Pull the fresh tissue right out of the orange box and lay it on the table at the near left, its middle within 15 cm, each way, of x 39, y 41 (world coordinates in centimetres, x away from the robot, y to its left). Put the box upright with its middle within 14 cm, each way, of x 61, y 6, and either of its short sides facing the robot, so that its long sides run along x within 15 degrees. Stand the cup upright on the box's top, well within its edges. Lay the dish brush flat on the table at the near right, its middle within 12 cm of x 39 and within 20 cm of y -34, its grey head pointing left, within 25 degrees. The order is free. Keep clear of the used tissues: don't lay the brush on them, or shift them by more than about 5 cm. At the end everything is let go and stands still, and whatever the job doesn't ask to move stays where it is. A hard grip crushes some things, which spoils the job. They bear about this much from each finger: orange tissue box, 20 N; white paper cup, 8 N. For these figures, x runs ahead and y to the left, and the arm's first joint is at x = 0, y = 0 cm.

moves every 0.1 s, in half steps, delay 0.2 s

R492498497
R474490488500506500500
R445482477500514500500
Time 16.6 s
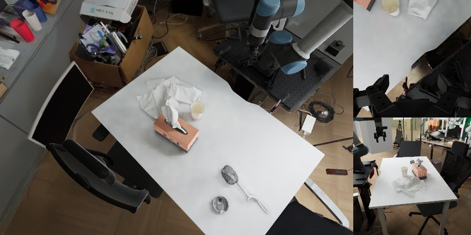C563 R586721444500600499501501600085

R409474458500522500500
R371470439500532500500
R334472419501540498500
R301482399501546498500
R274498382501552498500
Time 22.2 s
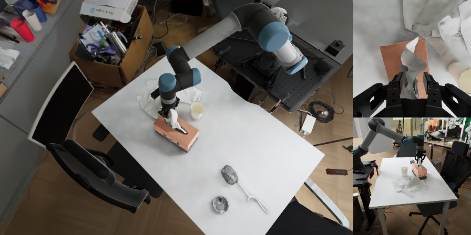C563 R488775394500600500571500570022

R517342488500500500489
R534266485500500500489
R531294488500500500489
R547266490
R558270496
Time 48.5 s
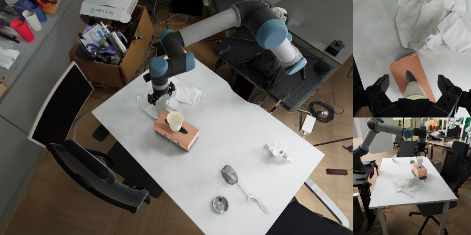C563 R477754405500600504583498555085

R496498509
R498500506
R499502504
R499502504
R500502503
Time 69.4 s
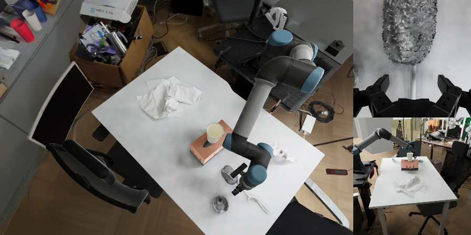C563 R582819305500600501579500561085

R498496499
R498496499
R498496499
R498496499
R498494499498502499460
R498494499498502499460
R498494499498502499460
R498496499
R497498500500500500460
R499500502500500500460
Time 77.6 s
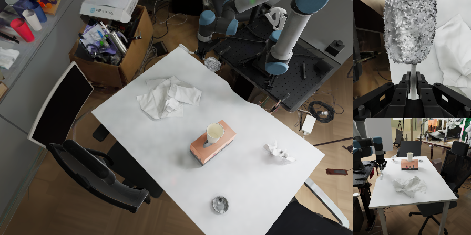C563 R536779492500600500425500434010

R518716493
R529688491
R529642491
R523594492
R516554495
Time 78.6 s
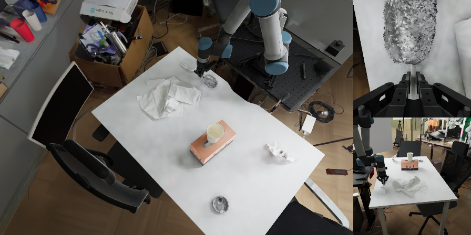C563 R538816491500600500425500434010

hold
hold
R500504500500498500540
R500508500500498500540
R500494500500500500540
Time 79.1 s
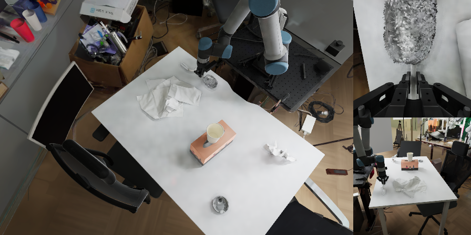C563 R539817491501600500425500434010

R500480500500500500540
R500468500500500500540
R498458499500500503540
R498456499500500503537
R498452499500500503535
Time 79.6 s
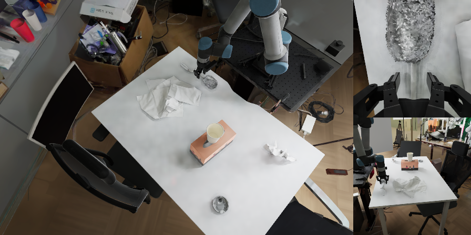C563 R539815491501600500425501434050

R500450500500500500530
R500448500500500500517
R500448500
R497446500
R497446500
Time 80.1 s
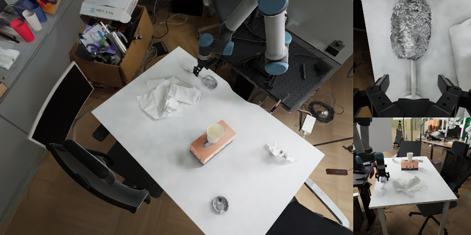C563 R539809491501600500425500434085

R494444501
R494446501
R494458501
R494470501
R494480501
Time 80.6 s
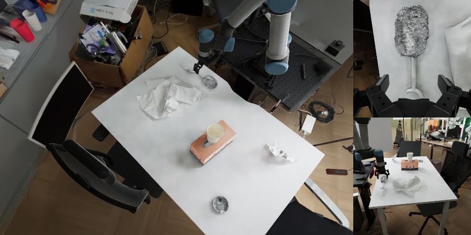C563 R539801491501600500425500434085

R494488501
R494492501
R497496500
hold
hold
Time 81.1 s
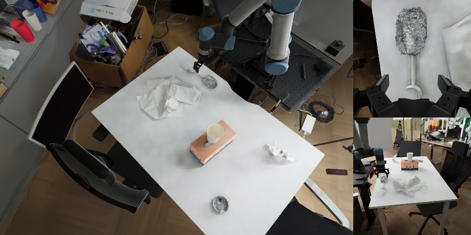C563 R539799491500600500425500434085

hold
hold
hold
hold
hold
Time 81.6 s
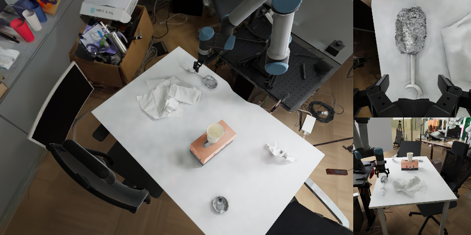C563 R538799491500600500425500434085

hold
hold
hold
hold
hold
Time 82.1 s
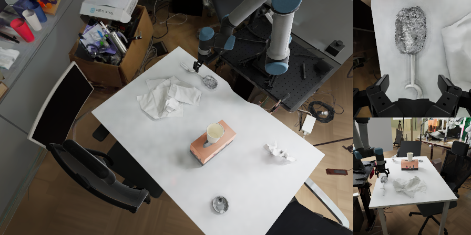C563 R538799491500600500425500434085

hold
hold
hold
hold
hold
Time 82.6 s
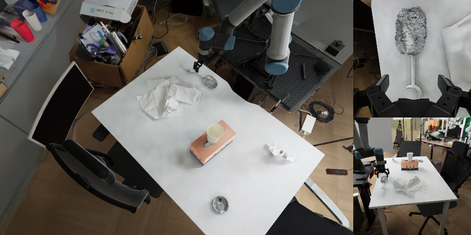C563 R539799491500600500425500434085

done
